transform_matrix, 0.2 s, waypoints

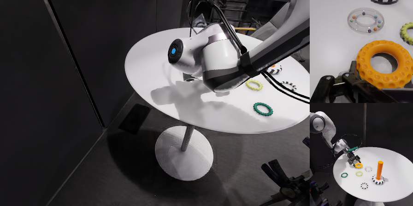R 623 25 20, 3 -84 -55, -100 -6 5, 85. Camera 285 530 415, 62 -30 -73, -43 -90 1
matrix: 0.073 -0.997 0.029 0.623 -0.546 -0.064 -0.835 0.025 0.835 0.045 -0.549 0.020; gripper: 0.085

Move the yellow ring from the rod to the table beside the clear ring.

matrix: 0.025 -0.999 0.039 0.632 -0.528 -0.046 -0.848 0.026 0.849 0.001 -0.529 0.019; gripper: 0.073
